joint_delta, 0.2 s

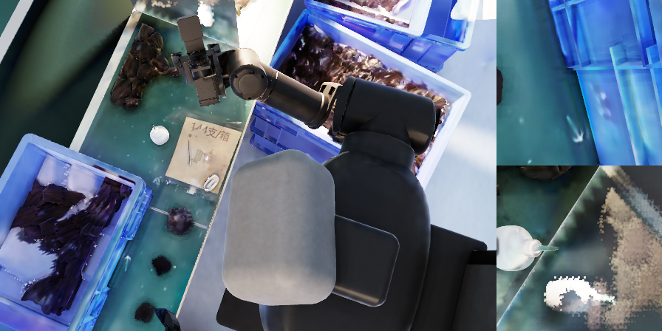R joints 1 -15 -7 -120 -68 40 -85, 434 -422 104, 40 -59 -70, -82 -57 1, 66. L joints 57 61 19 -144 59 31 20, 307 253 75, 64 -26 -72, -38 -93 0, 69. Camera 129 35 1084, 7 -21 -98, -94 -33 0

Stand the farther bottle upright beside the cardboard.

R496493499526508491524501 L500500500500500500500499
